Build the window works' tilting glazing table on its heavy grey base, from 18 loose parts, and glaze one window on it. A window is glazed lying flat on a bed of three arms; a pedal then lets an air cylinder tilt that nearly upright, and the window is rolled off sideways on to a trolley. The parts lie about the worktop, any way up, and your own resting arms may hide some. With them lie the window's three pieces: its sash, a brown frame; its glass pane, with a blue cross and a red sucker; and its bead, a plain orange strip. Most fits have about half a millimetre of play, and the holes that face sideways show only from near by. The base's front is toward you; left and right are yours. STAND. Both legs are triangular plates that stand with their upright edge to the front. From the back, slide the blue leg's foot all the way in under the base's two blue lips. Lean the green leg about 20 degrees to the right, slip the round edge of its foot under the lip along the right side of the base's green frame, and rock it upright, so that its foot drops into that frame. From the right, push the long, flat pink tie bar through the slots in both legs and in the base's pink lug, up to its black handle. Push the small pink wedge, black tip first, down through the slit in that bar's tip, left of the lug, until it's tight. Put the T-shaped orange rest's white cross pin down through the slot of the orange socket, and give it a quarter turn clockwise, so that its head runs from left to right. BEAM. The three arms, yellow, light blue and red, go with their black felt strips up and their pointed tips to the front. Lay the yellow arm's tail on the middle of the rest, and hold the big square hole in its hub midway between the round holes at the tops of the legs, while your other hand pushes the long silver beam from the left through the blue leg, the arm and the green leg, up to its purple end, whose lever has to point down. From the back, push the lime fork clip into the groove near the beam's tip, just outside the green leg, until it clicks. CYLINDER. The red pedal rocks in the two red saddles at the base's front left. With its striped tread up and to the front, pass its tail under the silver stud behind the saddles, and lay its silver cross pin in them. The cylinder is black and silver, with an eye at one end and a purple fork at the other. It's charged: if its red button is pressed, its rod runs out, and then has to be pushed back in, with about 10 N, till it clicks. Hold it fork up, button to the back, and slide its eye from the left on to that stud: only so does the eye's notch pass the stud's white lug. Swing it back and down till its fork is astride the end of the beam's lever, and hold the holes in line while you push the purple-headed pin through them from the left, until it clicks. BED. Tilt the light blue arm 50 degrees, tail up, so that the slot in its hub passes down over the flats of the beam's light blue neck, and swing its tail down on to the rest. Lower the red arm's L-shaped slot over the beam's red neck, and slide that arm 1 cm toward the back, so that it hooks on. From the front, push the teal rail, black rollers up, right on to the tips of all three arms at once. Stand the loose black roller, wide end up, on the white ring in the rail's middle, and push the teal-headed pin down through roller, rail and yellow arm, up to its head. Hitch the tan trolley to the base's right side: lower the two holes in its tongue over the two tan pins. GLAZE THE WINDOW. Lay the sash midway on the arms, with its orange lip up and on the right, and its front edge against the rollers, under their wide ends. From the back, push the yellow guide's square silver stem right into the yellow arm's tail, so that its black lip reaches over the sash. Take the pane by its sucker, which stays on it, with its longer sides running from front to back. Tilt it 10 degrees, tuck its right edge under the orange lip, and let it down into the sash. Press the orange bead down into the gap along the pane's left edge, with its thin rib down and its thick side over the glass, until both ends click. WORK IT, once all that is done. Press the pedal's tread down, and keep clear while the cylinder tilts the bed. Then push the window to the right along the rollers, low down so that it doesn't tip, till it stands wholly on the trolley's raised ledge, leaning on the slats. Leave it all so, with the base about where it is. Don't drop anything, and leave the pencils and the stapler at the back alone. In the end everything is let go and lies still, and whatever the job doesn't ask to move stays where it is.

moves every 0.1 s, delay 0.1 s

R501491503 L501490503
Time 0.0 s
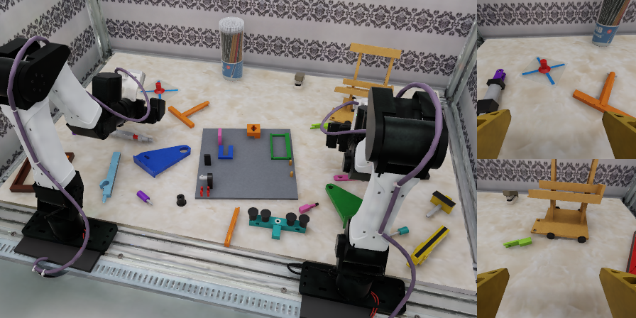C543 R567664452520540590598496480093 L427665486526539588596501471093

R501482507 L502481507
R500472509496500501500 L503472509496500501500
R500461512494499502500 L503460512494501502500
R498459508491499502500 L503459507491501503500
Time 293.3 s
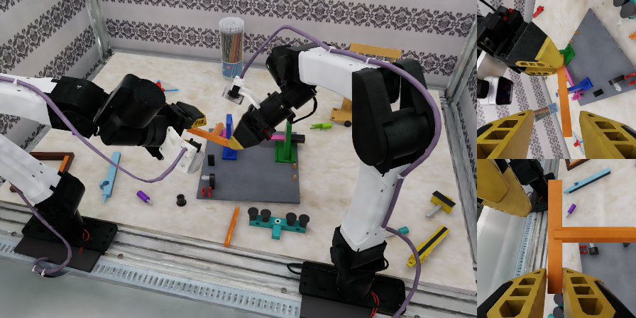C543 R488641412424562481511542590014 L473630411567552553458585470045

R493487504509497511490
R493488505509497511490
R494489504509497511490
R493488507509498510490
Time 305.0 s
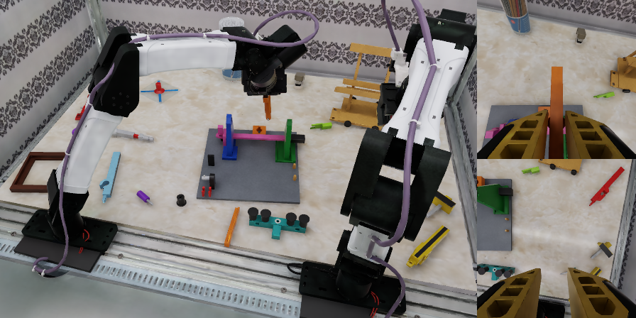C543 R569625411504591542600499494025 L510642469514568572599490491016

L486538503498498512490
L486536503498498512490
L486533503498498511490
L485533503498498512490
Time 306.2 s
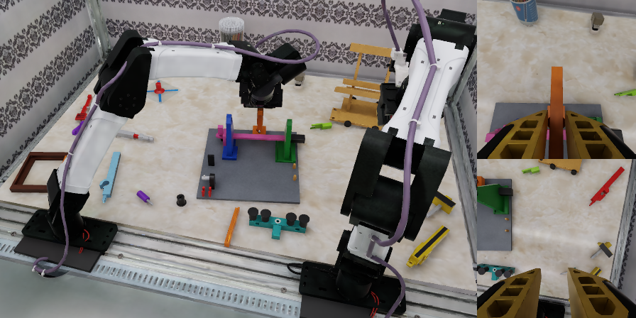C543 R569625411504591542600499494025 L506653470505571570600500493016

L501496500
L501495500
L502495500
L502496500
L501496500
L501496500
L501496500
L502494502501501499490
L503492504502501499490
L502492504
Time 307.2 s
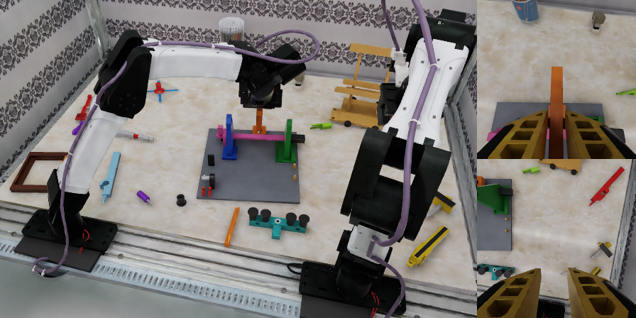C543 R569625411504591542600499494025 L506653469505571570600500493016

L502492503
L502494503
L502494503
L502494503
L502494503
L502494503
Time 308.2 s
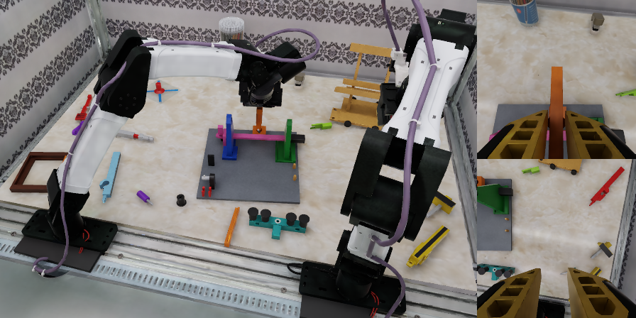C543 R569625411504591542600499494025 L506652470505571571600501492016

L502496501
L502496501
L501497500
L501498500
hold
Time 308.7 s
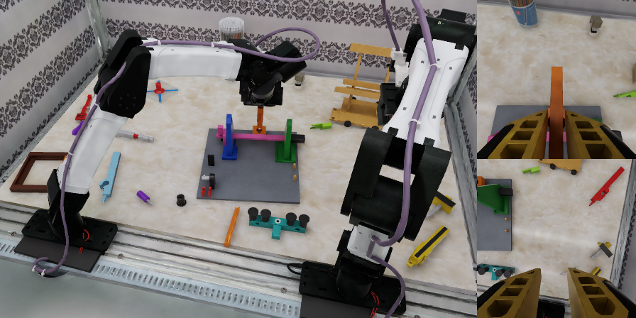C543 R569625411504591542600499494025 L507651470506570571600500492016

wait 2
L499501500
L498503499500499501490
L498503499
L498503499
L498504499
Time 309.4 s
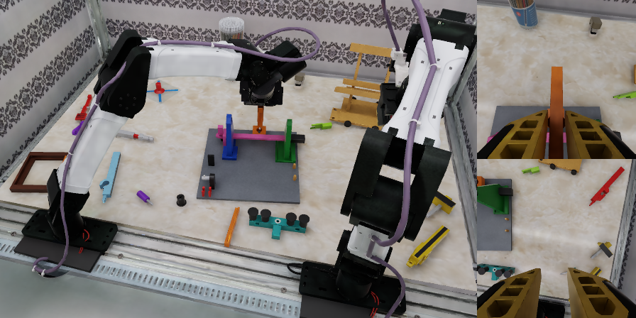C543 R569625411504591542600499494025 L507651471505570571600500493016

L498504499
L498504499
L498504499
L498504499
L498504499
L498504499
L498504498
L498504498
L498504499
L498504499
L498506498
L497509497498500502490
L497509497
L498508498
L498508498
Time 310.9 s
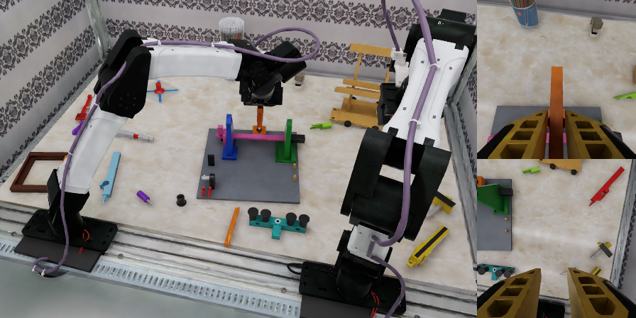C543 R569625411504591542600499494025 L507651471505570571600500493016

L498508498
L498508498
L498508498
L498507498
L498507498
L499506498
L500505498
L500503499
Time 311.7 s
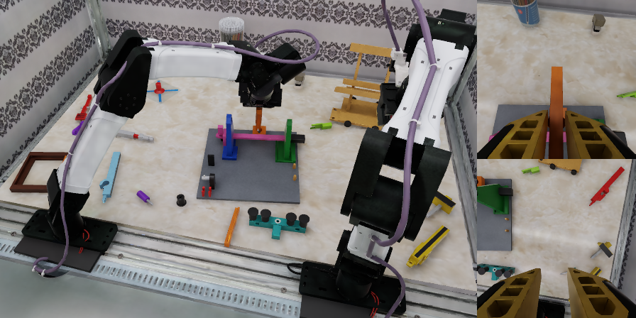C543 R569625411504591542600499494025 L506652470504570571600501493016

L501503499
L501503499
L501502499
L501502499
L501502499
L501502499
L501502500
L501502500
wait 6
L501502501
L502502502500500499490
L502503502
L502504502
L502506501
L502509501
L502511501
L502513501
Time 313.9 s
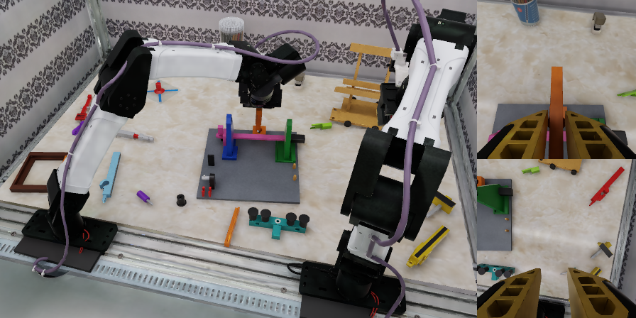C543 R569625411504591542600499494025 L506653470504571571600501493016

L501513500
L500510500
L500506500
L500504500
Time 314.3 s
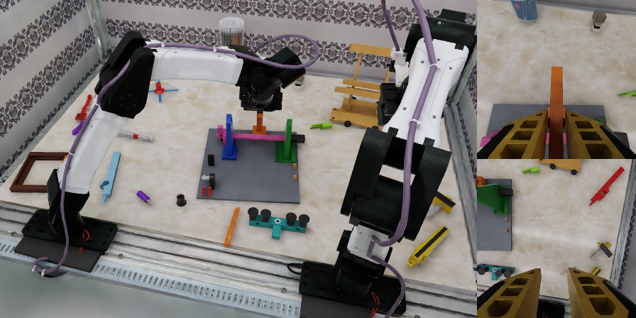C543 R569625411504591542600499494025 L507655470505571571600500493016

L500504500
L500504500
L500504500
L500503500
hold
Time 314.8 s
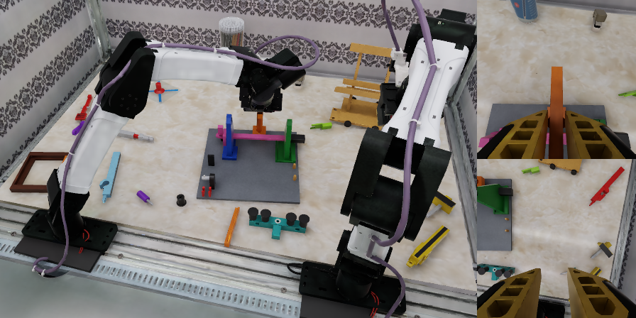C543 R569625411504591542600499494025 L507656470505571571600500493016

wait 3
L499503500499501501490
L499506499
L499507499
L498509499
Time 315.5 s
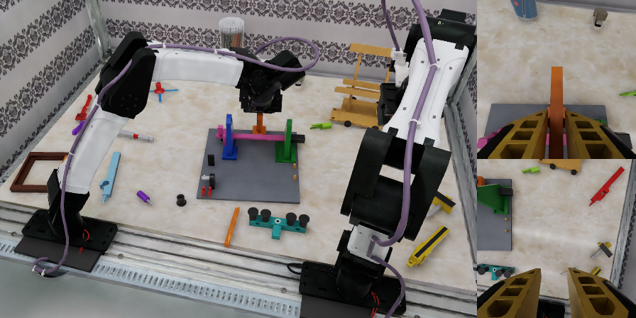C543 R569625411504591542600499494025 L506657470505571571600500493016

L498509499
L498507499
L498506499
L498506499
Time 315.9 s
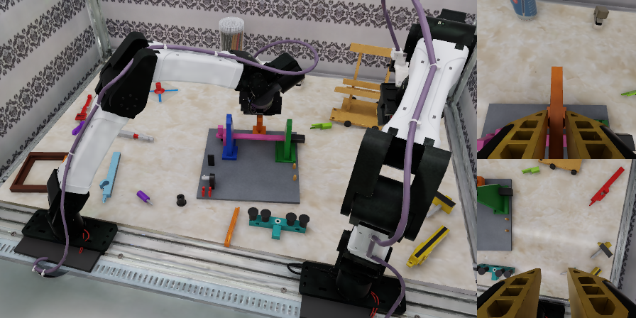C543 R569625411504591542600499494025 L506658470505570571600500493016

L498505499
L498506498
L498505499
L498505499
L498505499
L498505499
L498505498
L498505498
L498506499
L498505499
L498505498
L499505498499504502490
L499505499499507502490
L502503499499512501490
L506502500499516501490
L506502500499518501490
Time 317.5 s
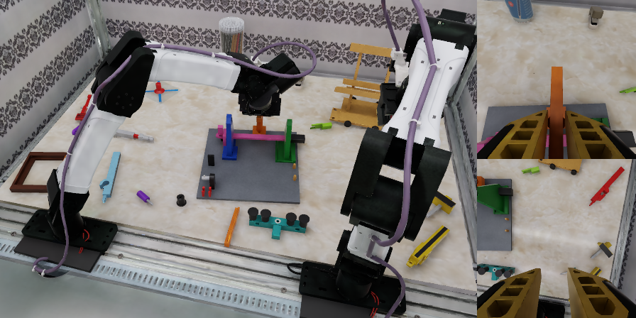C543 R569625411504591542600499494025 L507658470510569572599501486016

L505501500498518501490
L505502500497518500490
L504502500497518500490
L504502499497518500490
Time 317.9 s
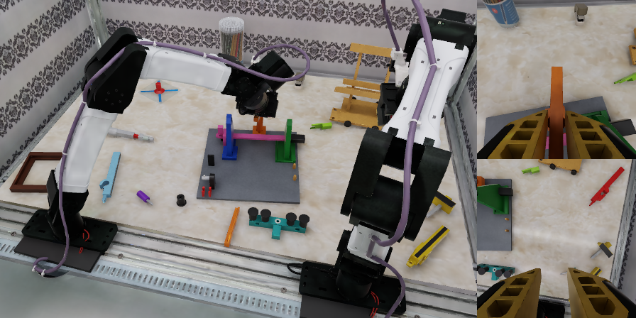C543 R569625411504591542600499494025 L507658470520569569596502471016

L504502499498518500490
L504502498498517500490
L504502498498517500490
L503503498498517500490
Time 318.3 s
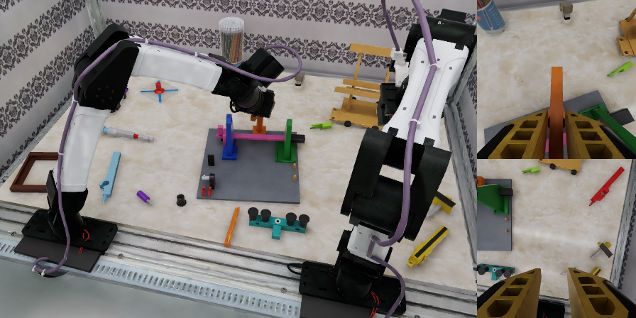C543 R569625411504591542600499494025 L507658470529570565591502458016

L503502498498518500490
L503503498498518501490
L503503497498518501490
L502503497499518501490
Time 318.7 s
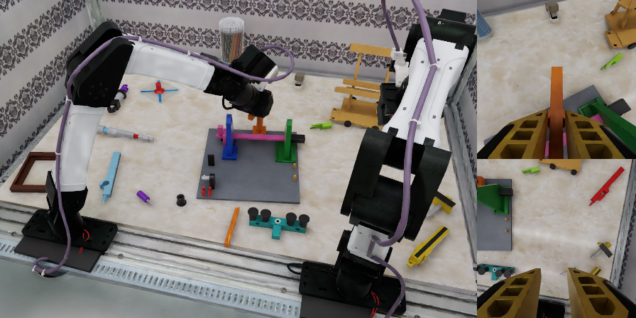C543 R569625411504591542600499494025 L508658470538570560584502445016

L502503496499518501490
L502503496499518501490
L502503496499517501490
L501503496499517501490
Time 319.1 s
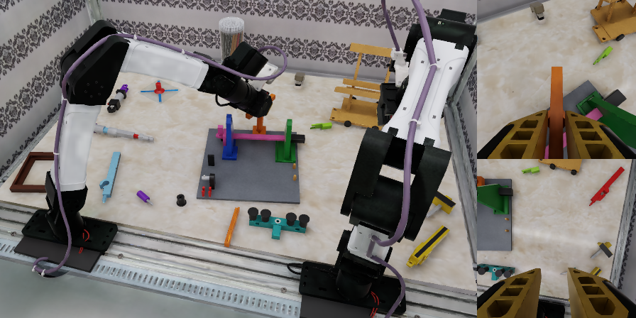C543 R569625411504591542600499494025 L508658470546570554575502434016

L501504496499518501490
L501504495499518501490
L500504495499518501490
L500504495499518501490
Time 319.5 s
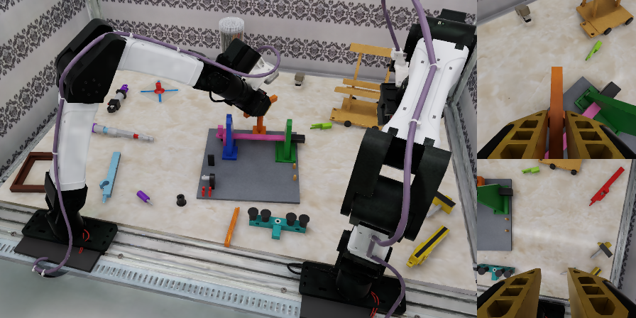C543 R569625411504591542600499494025 L508658470553571547565501424016

L500504495499518501490
L500504495499517501490
L500504494500517501490
L500504494500517501490
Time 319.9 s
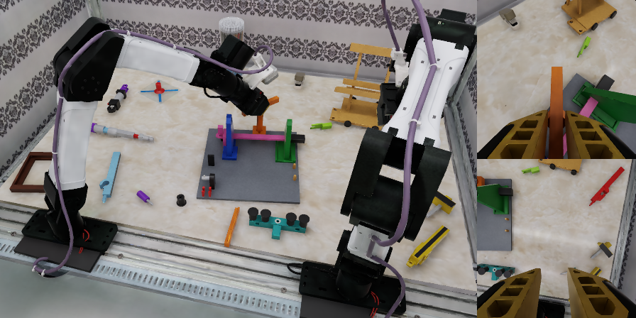C543 R569625411504591542600499494025 L508658469559571538553501415016

L500504494499517501490
L500504494499517501490
L500504494499517501490
L500504494499517501490
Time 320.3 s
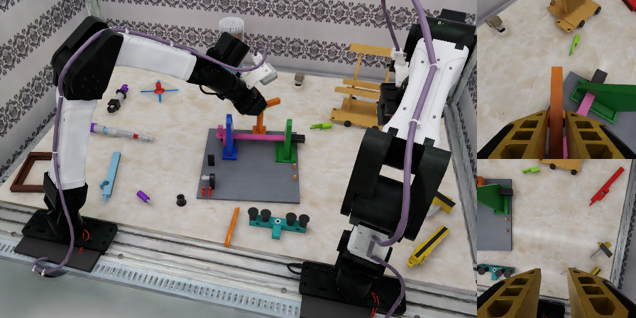C543 R569625411504591542600499494025 L508658469565570530541502409016

L500504495498517502490
L500504495498517502490
L500504495498517503490
L499505494498517503490
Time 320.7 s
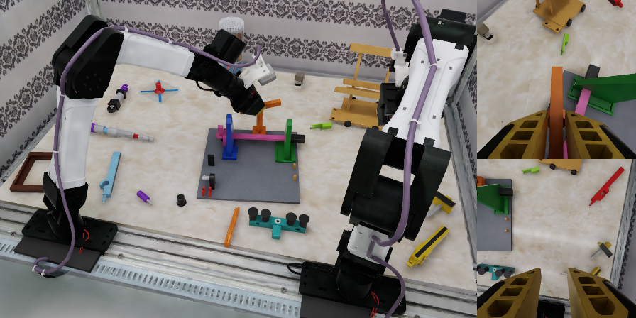C543 R569625411504591542600499494025 L508658469568570521528502404016

L499505494498517503490
L499505495498517502490
L498505495498516502490
L498505496498515502490
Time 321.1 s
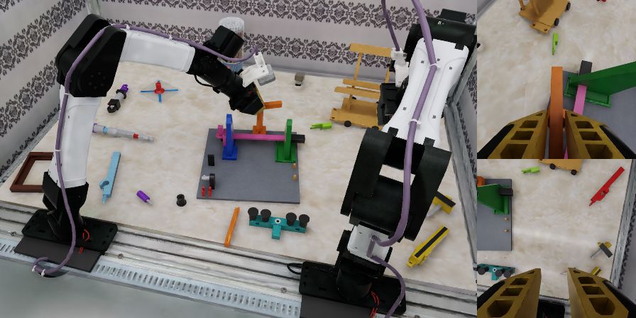C543 R569625411504591542600499494025 L508658468570570512516502401016

L498504496498514503490
L499504497498513503490
L499504498499512502490
L498504498499510502490
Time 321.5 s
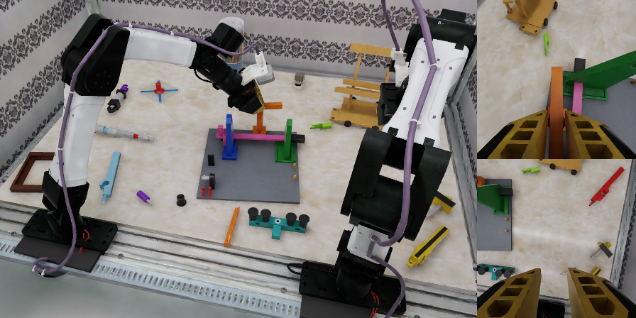C543 R569625411504591542600499494025 L508658468571571503503501400016

L498503498499509502490
L499503499499508502490
L499503499499507502490
L498503499499505501490
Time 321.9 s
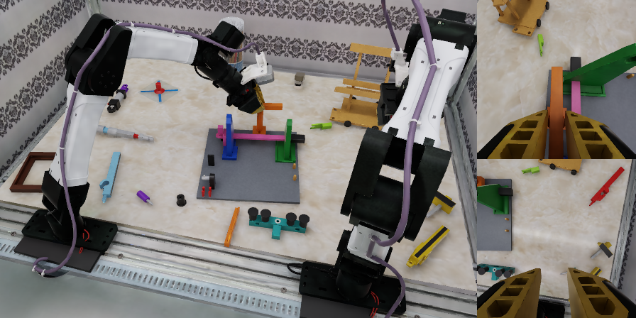C543 R569625411504591542600499494025 L508658468571571498496502400016

L498503499499503501490
L498503500
L498503500
L499503500
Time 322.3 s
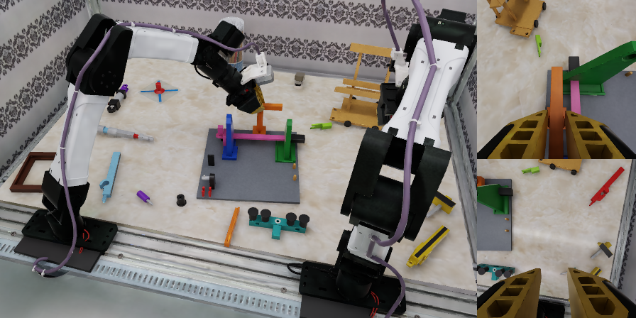C543 R569625411504591542600499494025 L508658468571571497493502400016

L499503500
L499503500
L499503500
L500502500
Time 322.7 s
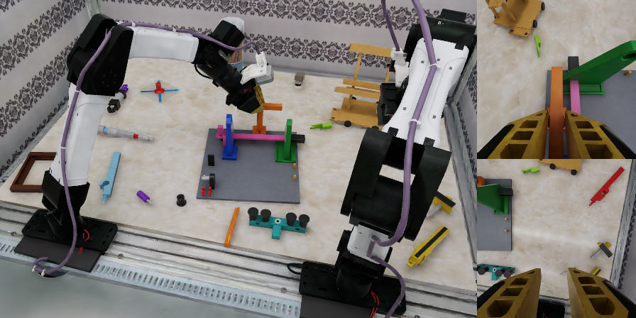C543 R569625411504591542600499494025 L508658468571571496493501400016

L500502500
L500502500
L500502500
L500502500
L500502500
L500502500
L499501500500500500515
L499500500500500500515
L499499500500500500513
L501489501502500497500
L504479501503501495500
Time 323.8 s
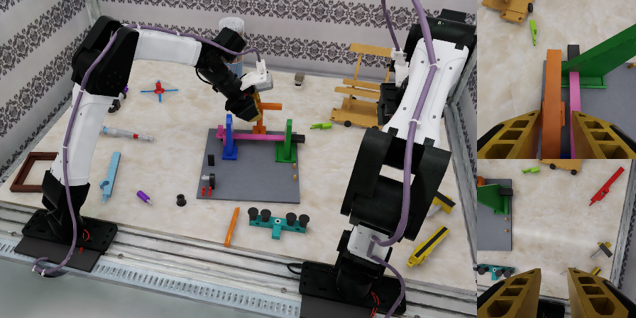C543 R569625411504591542600499494025 L506664468566574494494497400029

L504478501504501494500
L499472502504501494500
L493467502504501494500
L486462500503502495500
L481457497502502495500
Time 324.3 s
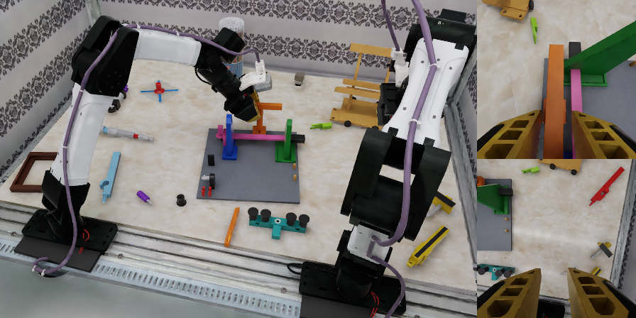C543 R569625411504591542600499494025 L504664469566575494494497400029

L481452496502502495500
L482451494502503494500
L481455499504502497500
L479458505506501499500
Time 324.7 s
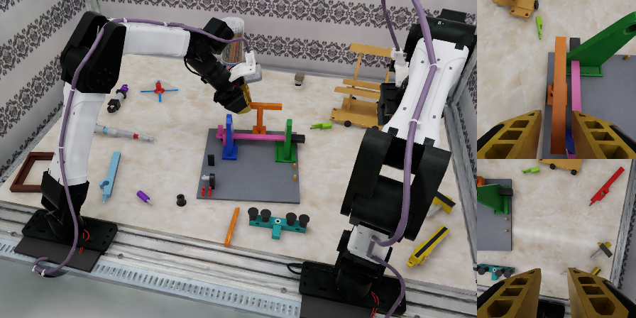C543 R569625411504591542600499494025 L498658470565576495495498400029

L472464513509500502500
L467467520513499504500
L463469524516499506500
L462472523517499507500
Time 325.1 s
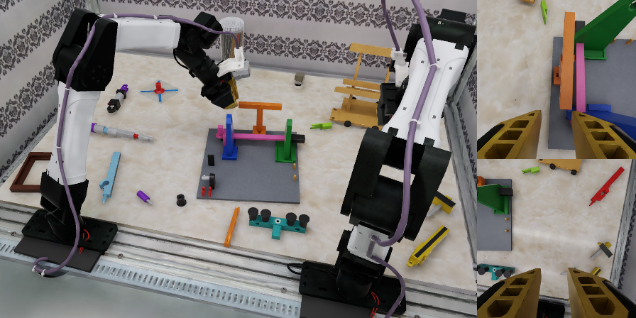C543 R569625411504591542600499494025 L487657474559581499496501400029

L461474522517500509500
L460477521517501510500
L469477515514501507500
L467480513512501507500
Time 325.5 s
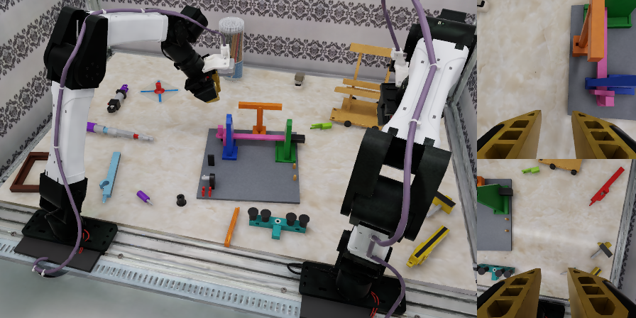C543 R569625411504591542600499494025 L476658482549587509496512401029

L464482511511501508500
L457484511511500510500
L467484507509500507500
L467485505509501508500
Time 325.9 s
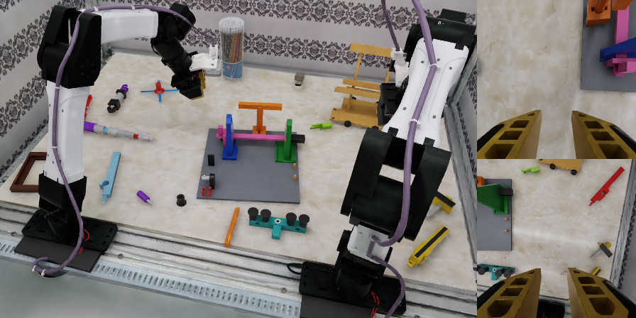C543 R569625411504591542600499494025 L465659486540590515495518402029

L465485504508502509500
L457487505508501511500
L466485504507500508500
L465486502507501509500
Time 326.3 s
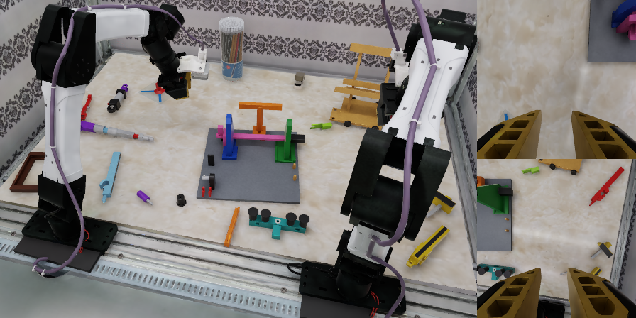C543 R569625411504591542600499494025 L454661488530594518493521402029

L464486500507502510500
L456488500507502512500
L450488500506501514500
L450489499505502514500
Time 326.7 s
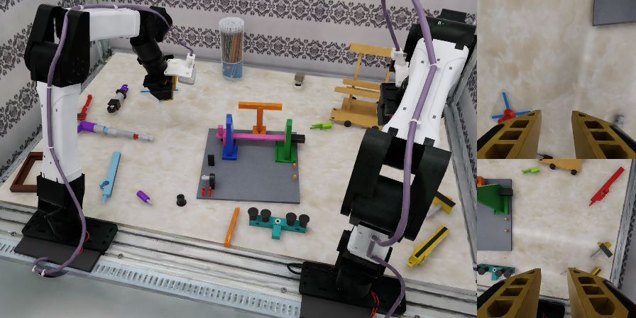C543 R569625411504591542600499494025 L442663489520596519490522403029

L451489498505502515500
L451490494504503515500
L451489493503503515500
L451489492503503515500
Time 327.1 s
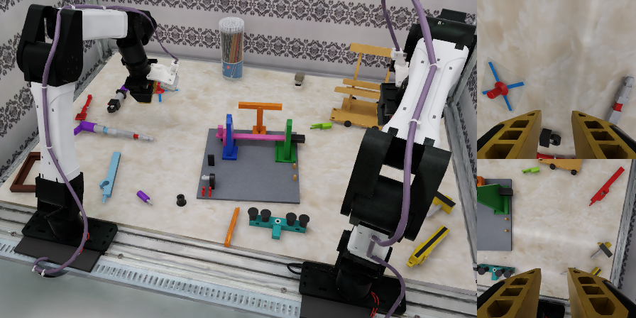C543 R569625411504591542600499494025 L427666489506598519485520403029

L451490490502503515500
L451491487500503515500
L453490488500503515500
L454491486499503514500
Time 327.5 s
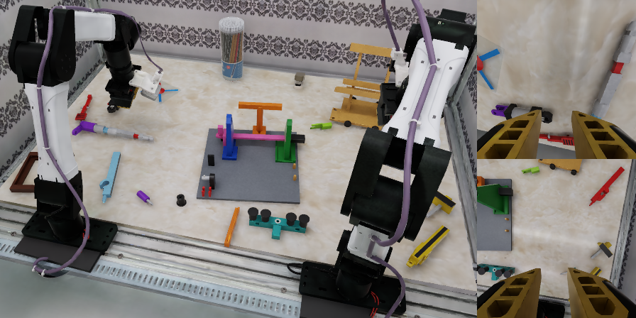C543 R569625411504591542600499494025 L413668487492598516481515403029

L455492483498503514500
L465490485499503511500
L469490486500502510500
L473490487500502509500
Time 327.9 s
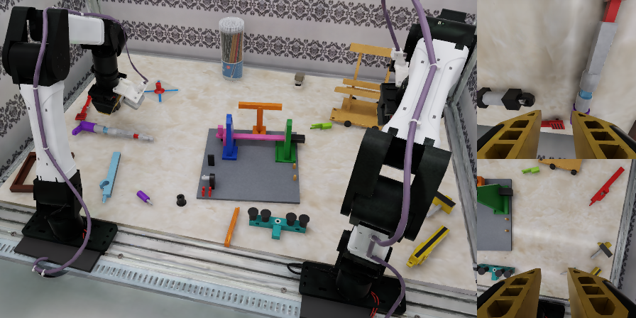C543 R569625411504591542600499494025 L401671482482598511478507403029

L478489490501502507500
L480489493502502506500
L483489494502502506500
L485489496503501505500
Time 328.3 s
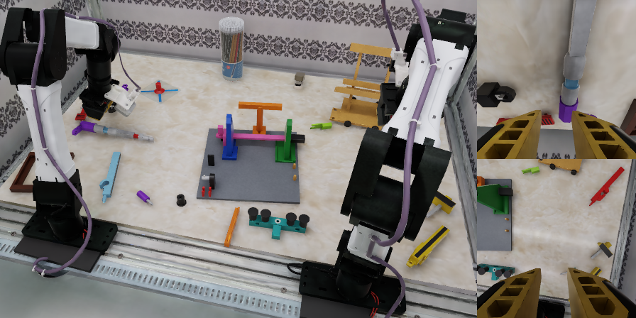C543 R569625411504591542600499494025 L396673479477597507476501403029

L487489498504501505500
L489490499504500504500
L490491499505500504500
L491489501505500503500
